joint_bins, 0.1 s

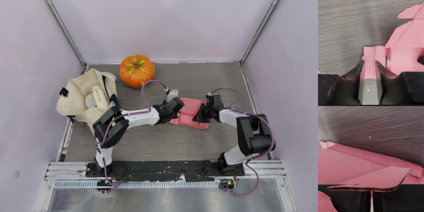R joints 9 88 36 -7 -20 32, 286 -187 17, 43 40 -81, -18 -84 -51, 0. L joints -55 111 72 -11 -26 -38, 310 -54 65, 69 -23 -69, -19 -97 13, 19. Camera -168 12 962, 50 1 -87, -1 -100 -2

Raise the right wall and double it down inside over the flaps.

128 128 128 128 128 128 0 128 128 126 131 129 129 56
